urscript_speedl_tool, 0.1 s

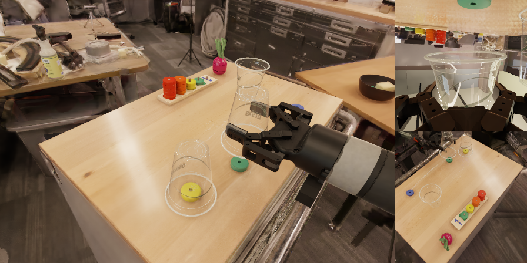R 92 233 342, -78 0 63, -62 11 -77, 74. Camera 349, 2 61 79, 100 -4 0

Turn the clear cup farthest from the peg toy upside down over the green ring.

speedl(in_tool([0.012, -0.003, -0.002, -0.01, 0.02, 0.17]), a=5)
rq_move(34)
